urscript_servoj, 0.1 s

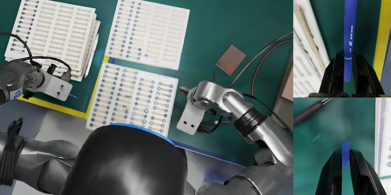R joints -61 -51 62 -9 -25 -25 80, 222 -98 23, -2 2 -100, 13 99 1, 9. L joints -26 114 -58 -17 -9 2 -39, 156 321 28, 3 6 -100, -99 13 -2, 9. Camera 100 5 688, 16 5 -99, 28 -96 0
servoj([-1.0590, -0.8824, 1.0783, -0.1620, -0.4358, -0.4410, 1.3887]) # right
rq_move(228) # right
servoj([-0.4604, 1.9942, -1.0142, -0.3011, -0.1533, 0.0387, -0.6764]) # left
rq_move(227) # left

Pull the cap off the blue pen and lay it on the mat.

servoj([-1.0364, -0.8445, 1.1141, -0.0949, -0.5130, -0.4411, 1.3355]) # right
rq_move(255) # right
servoj([-0.4242, 1.8811, -1.0499, -0.1834, -0.0798, 0.0437, -0.6462]) # left
rq_move(255) # left
